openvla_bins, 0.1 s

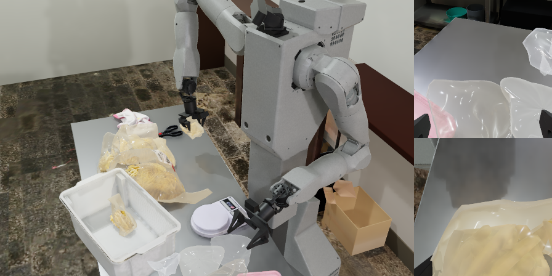R -55 -37 2133, 18 91 37, -78 36 -52, 70. L 107 329 1523, -71 64 -29, -64 -43 64, 89. Base. Head -42 63. Camera 1315, 0 -83 -56

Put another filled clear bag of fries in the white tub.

128 128 125 128 132 126 191 128 128 128 128 128 128 252 128 128 128 128 128
